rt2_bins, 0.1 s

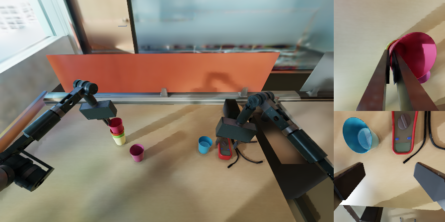R 581 -278 155, 3 13 -99, -17 -98 -13, 80. L 709 338 173, 17 -14 -98, 0 -99 14, 4. Base. Camera 104 1 809, 74 2 -67, 1 -100 -1

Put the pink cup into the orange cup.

0 128 128 128 128 128 128 0 128 128 123 128 128 128 255 128 128 128
